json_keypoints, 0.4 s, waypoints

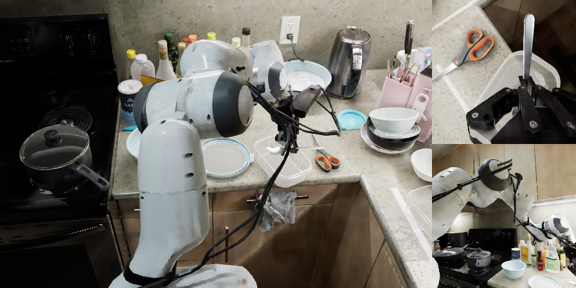R 576 -338 111, -21 -33 -92, -84 55 0, 9. Camera -349 -31 979, 74 -6 -67, -8 -100 0
{"arm": {"points": [601.6, -299.3, 221.9, 588.5, -346.3, 111.3, 564.3, -330.4, 111.2]}}

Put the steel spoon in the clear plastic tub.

{"arm": {"points": [605.1, -304.3, 224.1, 585.3, -351.0, 114.9, 568.4, -339.5, 115.0]}}
